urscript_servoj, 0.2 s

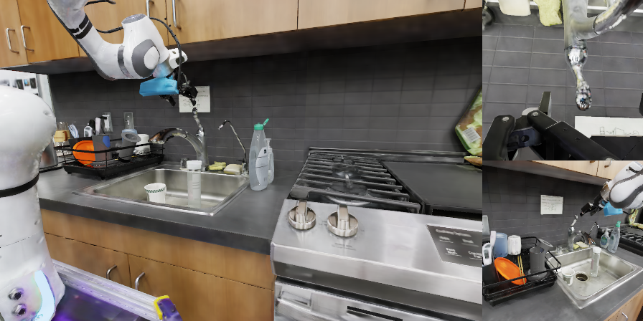R joints 3 -13 1 -139 4 174 -4, 623 42 298, 72 5 -69, -8 100 -1, 89. Camera -201 -531 275, 91 37 -21, 37 -93 -1
servoj([0.0490, -0.2190, 0.0243, -2.4295, 0.0636, 3.0377, -0.0777])
rq_move(0)

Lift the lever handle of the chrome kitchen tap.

servoj([0.0403, -0.2497, 0.0310, -2.4570, 0.0584, 3.0188, -0.0634])
rq_move(1)
